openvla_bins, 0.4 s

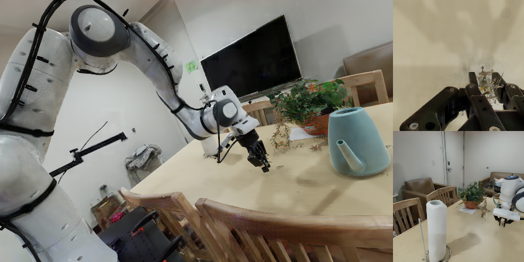R 265 138 726, 54 84 11, 48 -41 78, 21. Camera 410, -40 -89 -22

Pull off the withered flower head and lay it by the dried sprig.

128 129 128 128 128 129 65
